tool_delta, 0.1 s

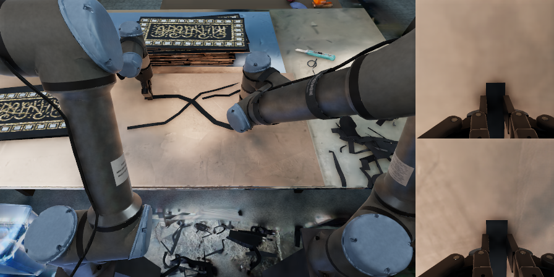R 140 749 575, 0 100 0, 1 0 -100, 21. L -262 748 744, 0 100 0, -9 0 100, 19. Camera 762, -1 82 57, 100 1 0

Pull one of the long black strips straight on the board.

R503501484500500503479 L500498485500500503481
